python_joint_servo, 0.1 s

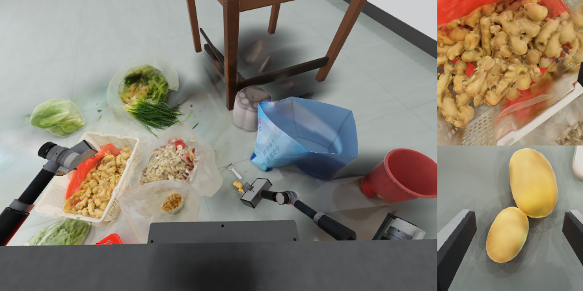R joints 115 -80 -147 -42 64 19 -43, 493 -116 42, 42 45 -79, 74 -67 0, 50. L joints -84 -62 105 -112 -1 86 -67, 532 602 334, 33 31 -89, 70 -71 1, 82. Torso joints 146. Base. Camera 145 -3 1066, 53 1 -85, -1 -100 -3
right.servo_j([2.009, -1.393, -2.560, -0.737, 1.120, 0.336, -0.742])
right.gripper.move(0.050)
left.servo_j([-1.465, -1.086, 1.829, -1.958, -0.012, 1.505, -1.164])
left.gripper.move(0.082)
torso.move(0.146)
base.move(0.000, 0.000, 0.000)

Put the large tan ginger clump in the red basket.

right.servo_j([1.975, -1.357, -2.510, -0.827, 1.023, 0.380, -0.676])
left.servo_j([-1.456, -1.077, 1.821, -1.952, -0.022, 1.481, -1.151])
